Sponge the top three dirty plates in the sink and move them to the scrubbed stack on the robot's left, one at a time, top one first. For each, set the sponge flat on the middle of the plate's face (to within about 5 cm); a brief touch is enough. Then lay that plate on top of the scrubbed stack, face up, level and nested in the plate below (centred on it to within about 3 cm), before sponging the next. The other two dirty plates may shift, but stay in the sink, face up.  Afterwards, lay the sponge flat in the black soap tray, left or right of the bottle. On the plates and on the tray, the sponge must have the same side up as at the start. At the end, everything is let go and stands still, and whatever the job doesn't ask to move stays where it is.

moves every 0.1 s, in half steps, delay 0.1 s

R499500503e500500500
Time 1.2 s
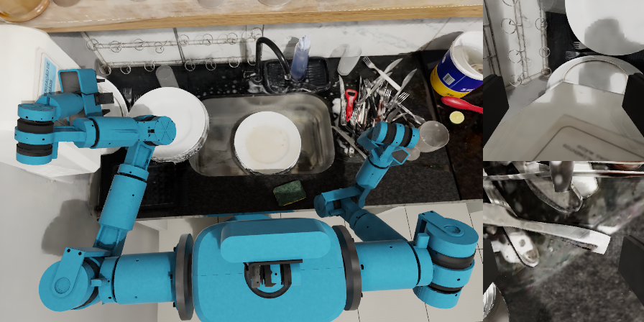C572 R616775346502598521578512438072e592765300 L408693357497583556505556418072e447692331

R498498505501502502500e503500501
R498496513504504503500e509502500
R495494519506504503500e513504499
R490494524509506504500e515504498
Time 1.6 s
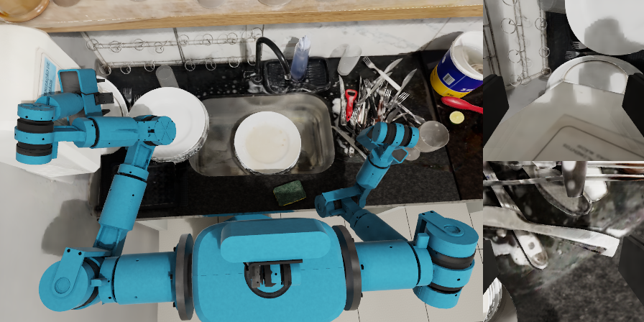C572 R615775348501597524577515438072e593765300 L408693357497583556505556418072e447692331

R486492528510506506500e519504497
R482492530512506509500e524504498
R479490532511508512500e527506499
R471490530509506513500e530504500
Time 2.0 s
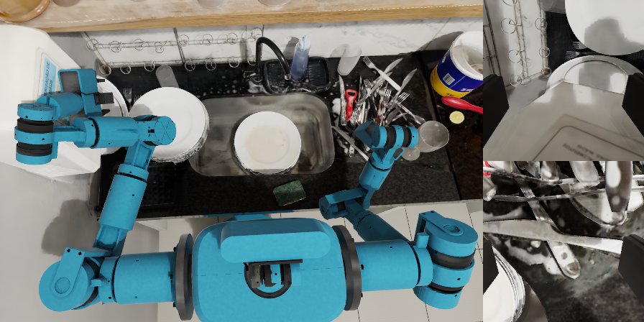C572 R611773355496595532573525436072e597767299 L408693357497583556505556418072e447692331

R464490529509506513500e533504498
R456492524507506517500e535506497
R450492516504506520500e535504497
R444494510501506522500e537504496
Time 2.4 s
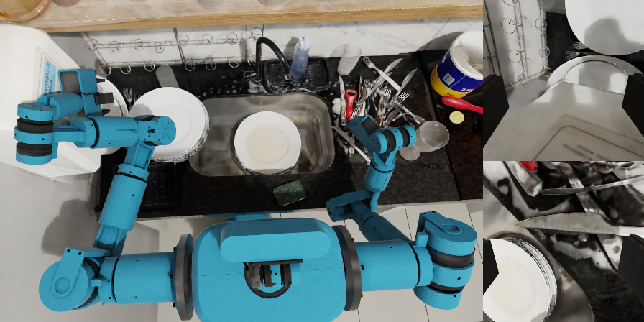C572 R601771361485591538566538435072e604768298 L408693357497583556505556418072e447692331

R438496500496504523500e538504495
R435500490494504522500e538502495
R434502479490504524500e539504492
R432506467484504525500e539502492
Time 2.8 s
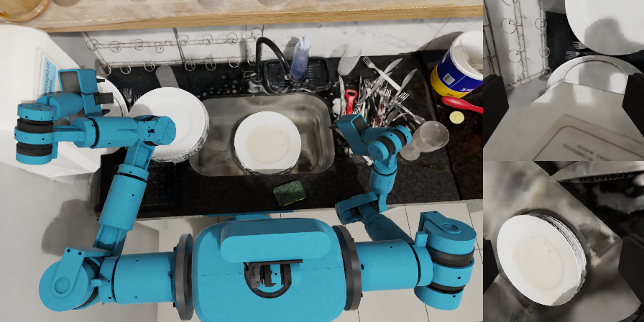C572 R584771359468588535554548431072e613769297 L408693357497583556505556418072e447692331

R433508457480506522500e537500493
R437510448477506520500e536500491
R439510440472504520500e536500491
R444510432469504519500e535500492
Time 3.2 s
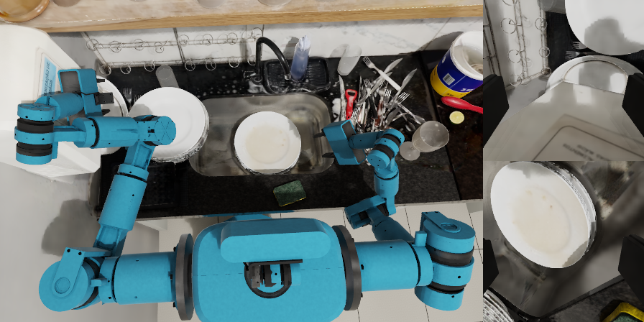C572 R570772349455586523545544422072e620769295 L408693357497583556505556418072e447692331

R453510428469504515500e534500491
R458510425467504511500e532498492
R466508425466504509500e530498493
R472506429468504508500e527498492
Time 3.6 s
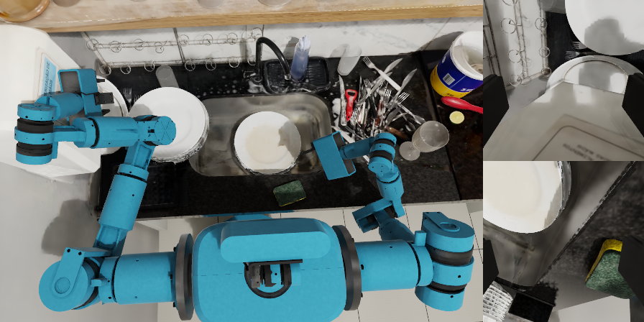C572 R559774332445584502538527412072e626769293 L408693357497583556505556418072e447692331

R479504434471506505500e523498492
R485504440473504501500e520498496
R488502449478502501500e517498498
R492500461480504502500e514498497
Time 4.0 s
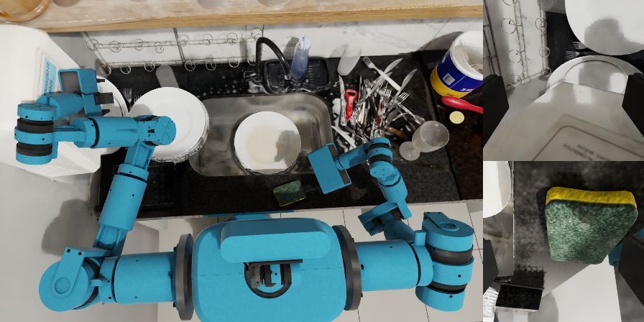C572 R554775317442580486535508407072e631769291 L408693357497583556505556418072e447692331

R496500472487504501500e510498497
R499500487493502499500e504498500
Re501498502
R503500505
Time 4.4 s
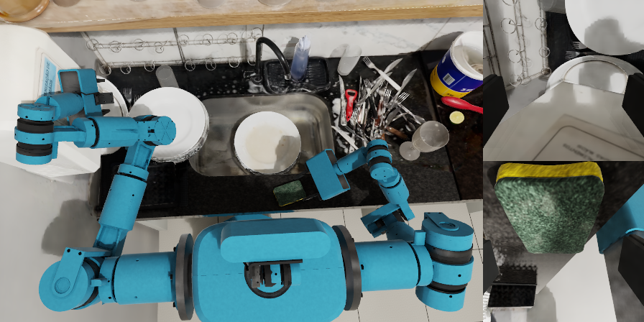C572 R552775311441578479534500406072e633769290 L408693357497583556505556418072e447692331

R503500505
R503500505
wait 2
R496506500
R494514501
R491516500500502500500
R491518500
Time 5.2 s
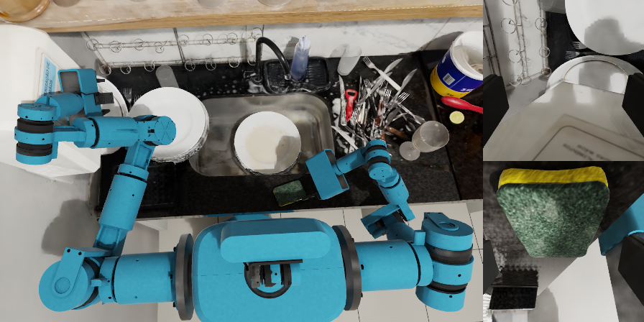C572 R552777312441579480533500405072e633769289 L408693357497583556505556418072e447692331

R491518500
R491516500500502500500
R493516499e483512482
R494518497e483512482
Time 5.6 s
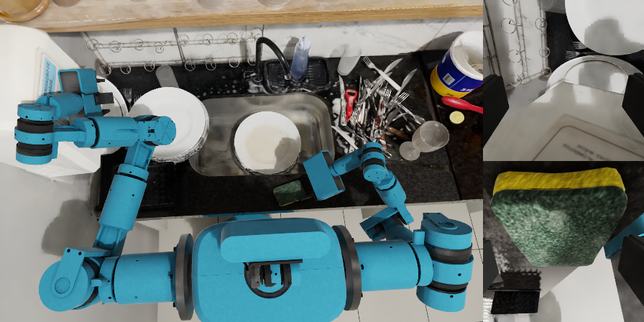C572 R550780312441579481531500405072e632770287 L408693357497583556505556418072e447692331

R491516496
R494518497
R492518498
R494518497
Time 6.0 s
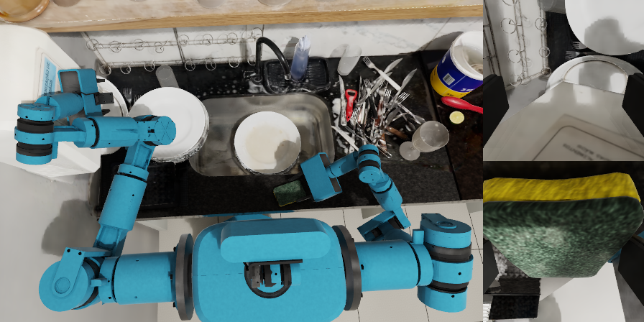C572 R549784312441579481531500405072e630772283 L408693357497583556505556418072e447692331

R495518498
R497510499
Re487504493
Re486504496
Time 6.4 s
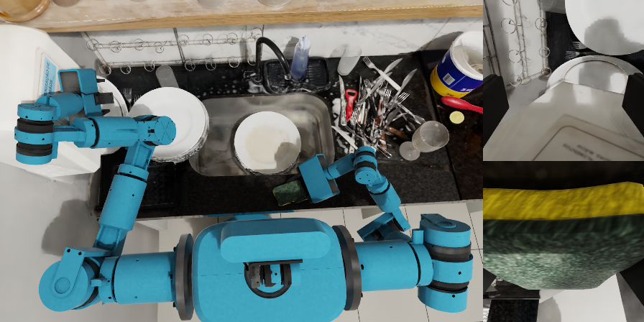C572 R547786311441579481531500405072e630773281 L408693357497583556505556418072e447692331

hold
hold
hold
R500500500499502498495
R500500500500500500495
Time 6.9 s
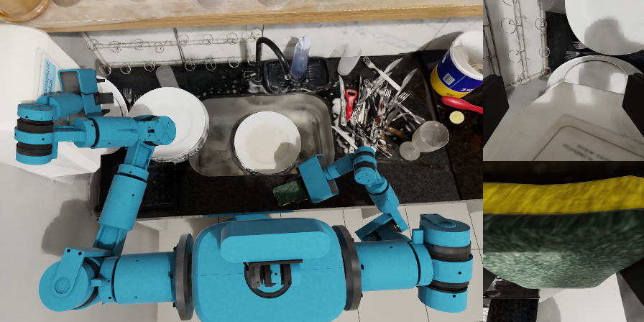C572 R547786311441579481531500405070e628773282 L408693357497583556505556418072e447692331

R497476511500500500494
R494454522500500500494
R482452558503500501494
R476462584500502500494
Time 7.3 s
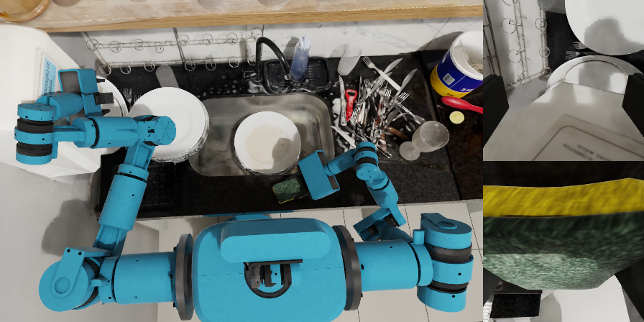C572 R546781315441579481531500405064e626771288 L408693357497583556505556418072e447692331

R470482610500502500494
R464500625500500500494
R463512628500502500495e460458572
R464516625502502499495
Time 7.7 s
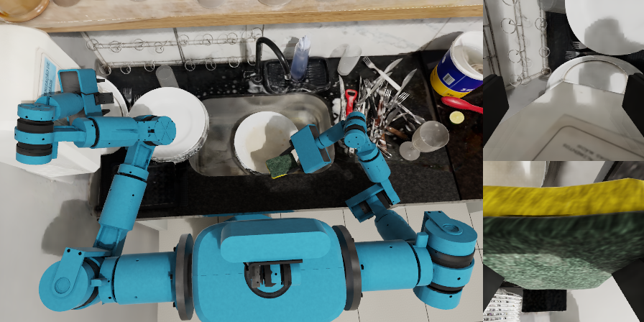C572 R540779338441579481531500405061e620763304 L408693357497583556505556418072e447692331

R468544611500500500507
R472570602
R478596576
R482612558
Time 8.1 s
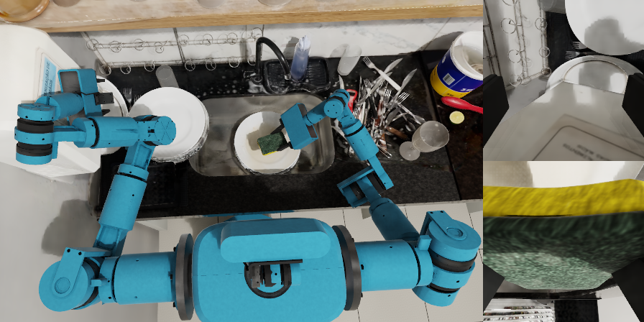C572 R533791362440578482530501405061e612756314 L408693357497583556505556418072e447692331

R487612543
R488602536
R493572520
R497544504
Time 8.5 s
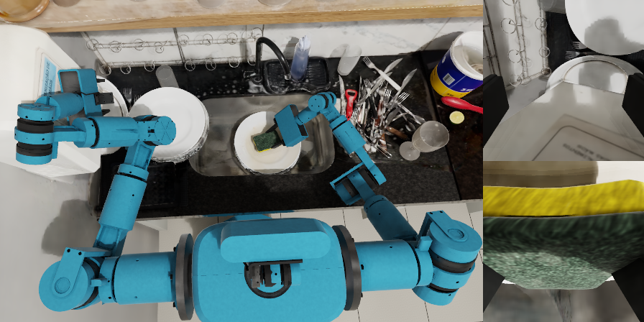C572 R531813371441578482530500405061e606753317 L408693357497583556505556418072e447692331

R497518499
R497504499
hold
hold
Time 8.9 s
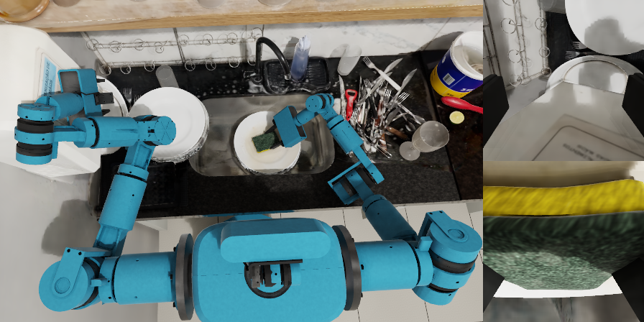C572 R530816372441578482530501405061e605753317 L408693357497583556505556418072e447692331

hold
R499476489
R498452480
R497418470
R497392461
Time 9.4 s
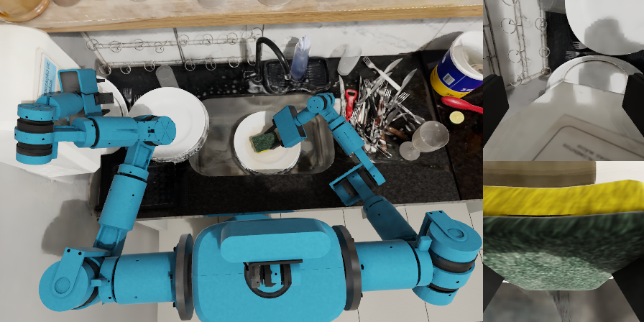C572 R530806368441579481530500405061e607754316 L408693357497583556505556418072e447692331

R495386453502502499500
R493388447
R489408422501502502500
R486426400501504502500
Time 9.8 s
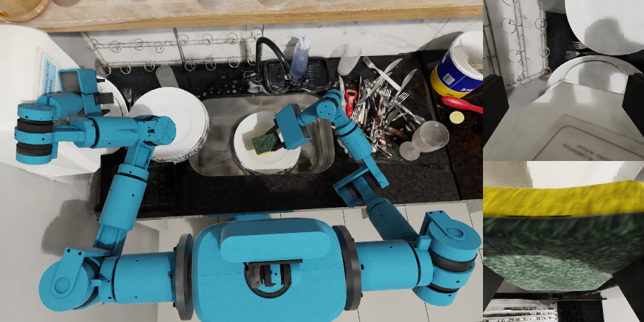C572 R528785357441579482529500404061e609757313 L408693357497583556505556418072e447692331

R485458382500504500500e509538450
R485480373500504500500e507544439
R486494371500506500500
R485498373500506500500
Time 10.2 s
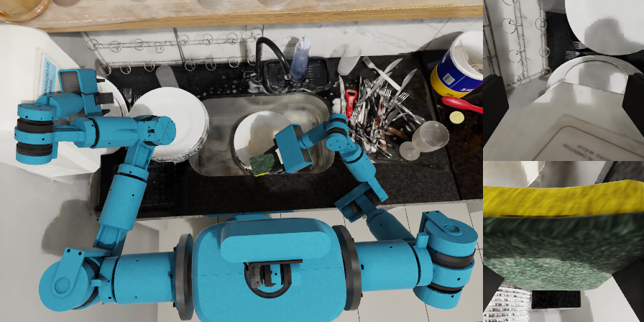C572 R526777333440579485524500403061e610764302 L408693357497583556505556418072e447692331

R487522398
R490546423
R496546456
R499540482
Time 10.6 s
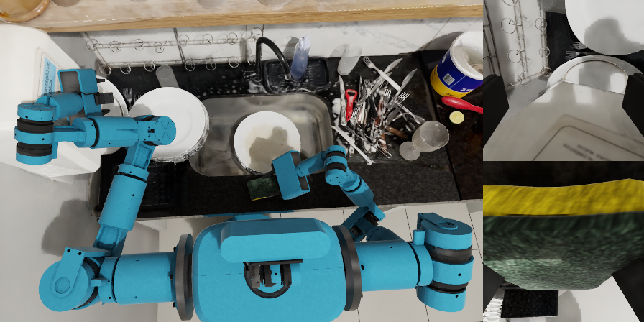C572 R523782313440579486523500403061e610772288 L408693357497583556505556418072e447692331

R500522496
R501506497
hold
hold
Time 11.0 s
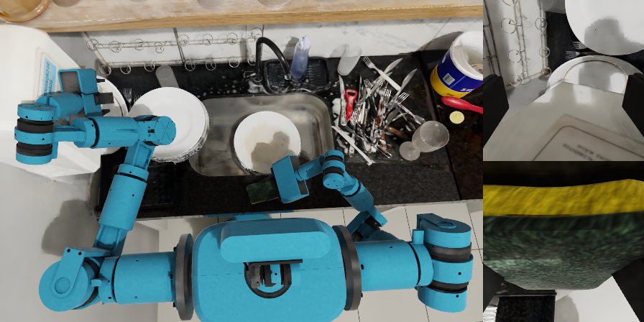C572 R523786312440579486523500403061e611774284 L408693357497583556505556418072e447692331

R500500500500502500514
R500498500500502500511
R507478501500500500505
R515456503
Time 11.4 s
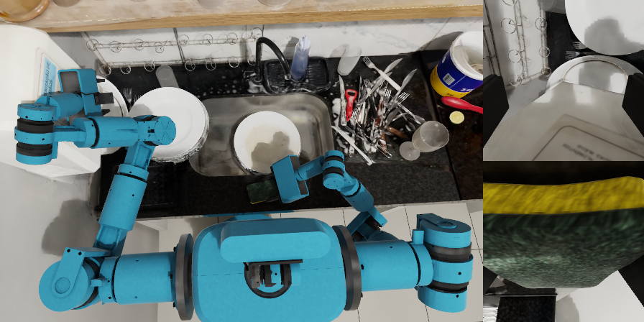C572 R524785312440579486523499403072e611773285 L408693357497583556505556418072e447692331

R512448518501506502500
R509448529502510504500
R492468564502522508500
R478488597501534511500
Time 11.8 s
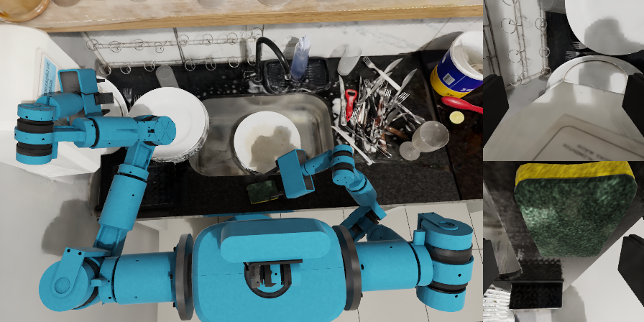C572 R526776317438578490517500401072e610771290 L408693357497583556505556418072e447692331

R472498614501540511500
R467498623501544511500
R467502623501544513500
R466506624501544513500
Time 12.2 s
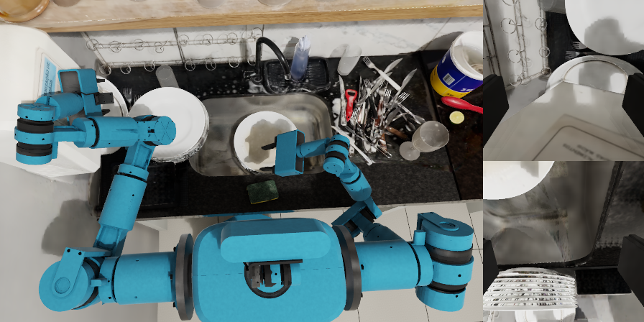C572 R518775346431571514482502402072e606771291 L408693357497583556505556418072e447692331

R469530618499536510500
R470548610499526507500e498490522
R477570595500514504500e514486529
R484586582
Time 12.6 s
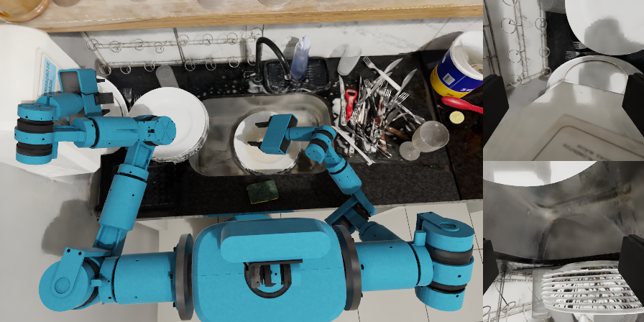C572 R512782367430566527463499407072e602769293 L408693357497583556505556418072e447692331

R489568554
R494542535
R495518516
R499504503e511496508
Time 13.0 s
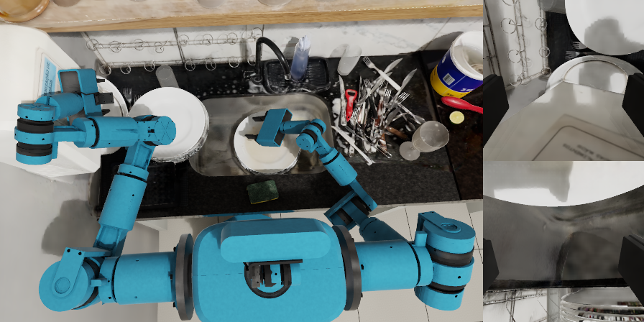C572 R510795378431567528462499408072e602767297 L408693357497583556505556418072e447692331

Re512498505
hold
hold
hold
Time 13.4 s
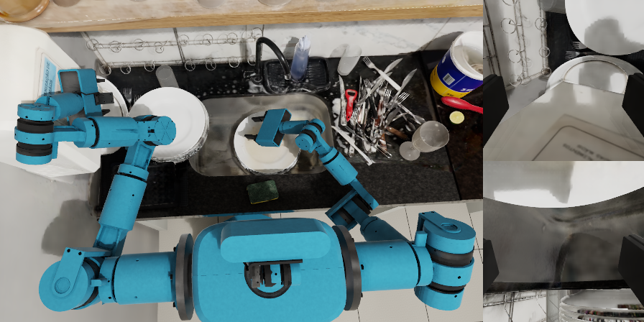C572 R510796378431567528462499407072e602767298 L408693357497583556505556418072e447692331

R483514507
R466530517
R439550527
R422564536
R423564534e452462540
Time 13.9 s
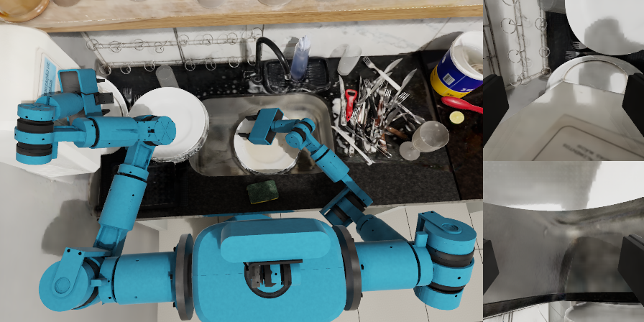C572 R501804383431566529461499408072e597764300 L408693357497583556505556418072e447692331

R431560529e454458541
R457546521
R470526512
R501512497
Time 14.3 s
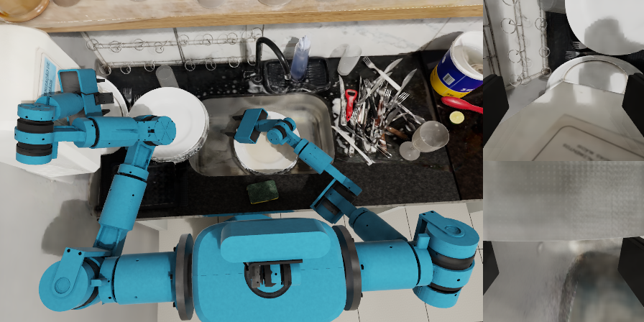C572 R489815388431567528461499408072e588758307 L408693357497583556505556418072e447692331

R529504486e546516497
R543502483e563520495
R549504482
R542504481
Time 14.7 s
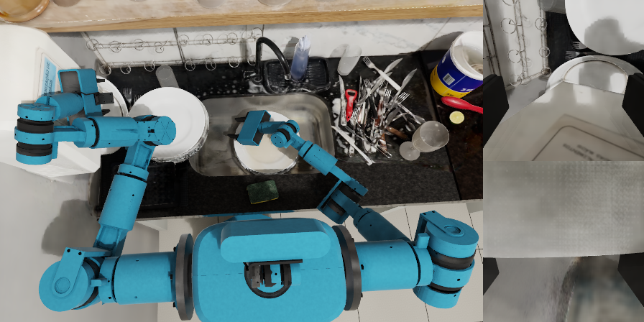C572 R493815386430566528462499408072e593760306 L408693357497583556505556418072e447692331

R537504484
R522476490499502498500
R511450496e527494512
R530446488487520498500e531502503
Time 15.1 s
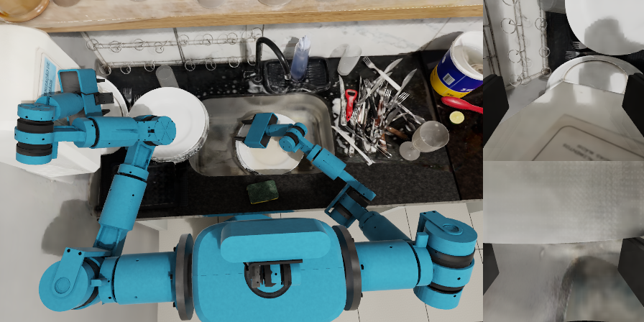C572 R499810383431567528461499408072e601763303 L408693357497583556505556418072e447692331

R557454480474536494500
R584468465457554492500
R605474458445572491500
R609476453442576491500
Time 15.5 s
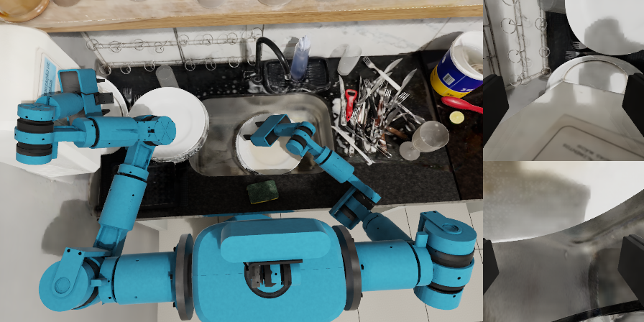C572 R514804377446578530432480430072e604764302 L408693357497583556505556418072e447692331

R606476453442576491500
R611484453446574493500
R614490451450574496500e516502500
R613510452462568501500e539518476
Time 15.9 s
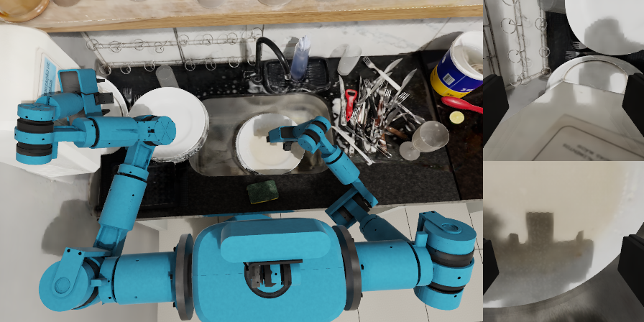C572 R539800366466592517406467491072e603766299 L408693357497583556505556418072e447692331

R613528456474558503500
R584532463481542503500
R554522477490526503500
R525510491496512502500
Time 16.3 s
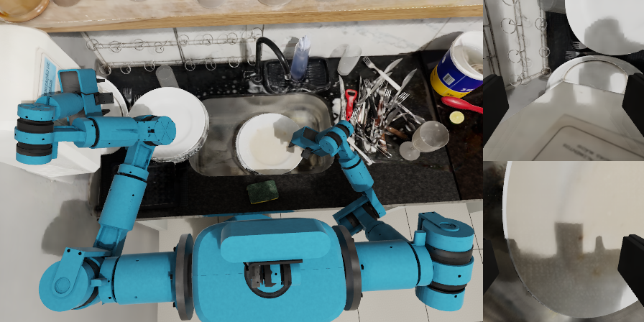C572 R559805359470595512411467533072e610771292 L408693357497583556505556418072e447692331

R506504494
hold
hold
hold
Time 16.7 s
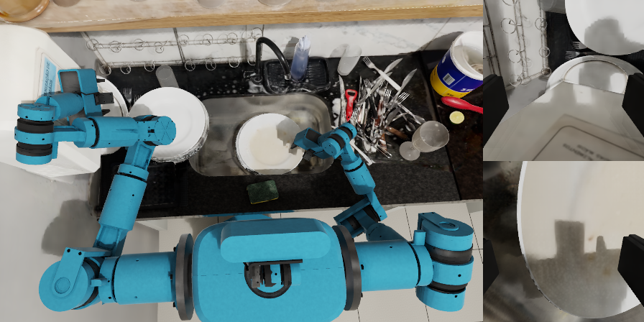C572 R560805358469594512413467536072e611772290 L408693357497583556505556418072e447692331

hold
R499520498500500500490
R497542495500500500490
R494552497500500500495
R488552502
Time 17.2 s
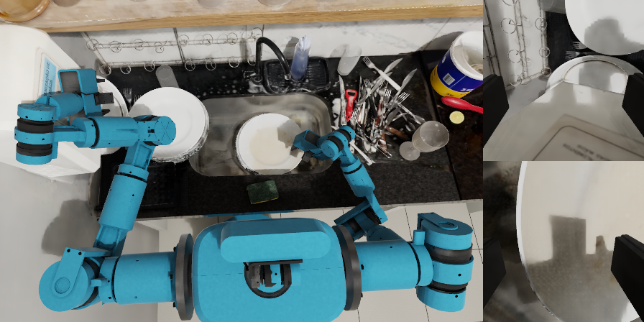C572 R559812358469594513413466536063e612773287 L408693357497583556505556418072e447692331

R488542502
R491530500
R496516500
R500504500
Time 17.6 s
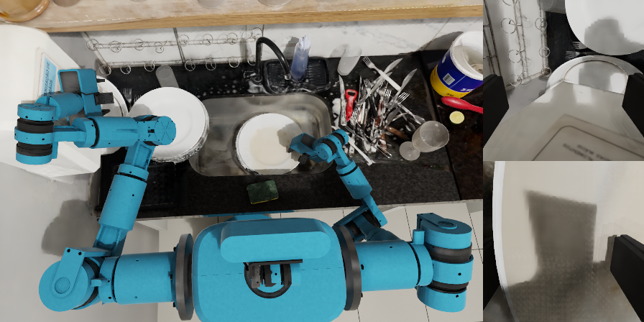C572 R558818358469594513413467537062e611774285 L408693357497583556505556418072e447692331

hold
hold
R500498500500500500460
R500494500500500500460
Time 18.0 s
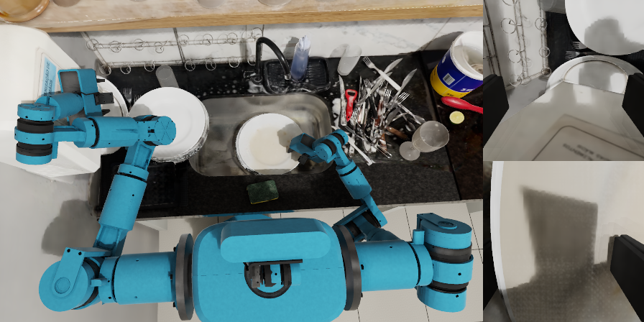C572 R558819358469594513413467537056e611774285 L408693357497583556505556418072e447692331

R500488500501500502460
R498484501502500504462
R498470501503500510464
R500454500506500515464
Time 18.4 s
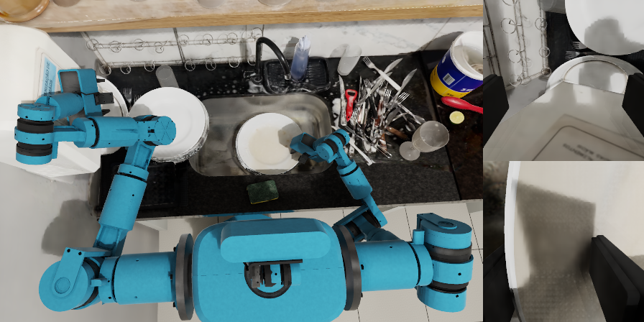C572 R557816358467593514414464536034e612774284 L408693357497583556505556418072e447692331

R498430501512500525470
R498414501515500535474
R501408502516502541480
R501404502517502543485
